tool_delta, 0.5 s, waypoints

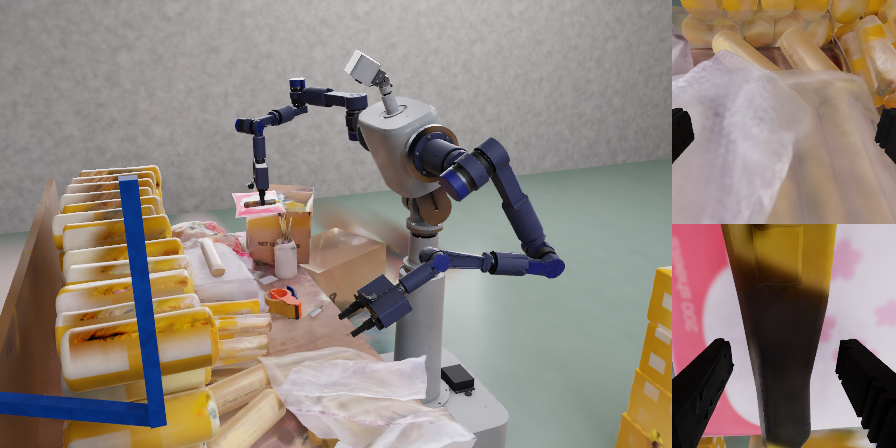R -287 698 2189, 1 100 1, -21 -1 98, 46. L 34 752 1325, -83 47 -29, -34 -1 94, 82. Base. Head -11 60. Camera 975, 0 34 94, 100 0 0

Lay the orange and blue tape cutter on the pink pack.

R499475459500500486508 L500500500 B500500500 E501499
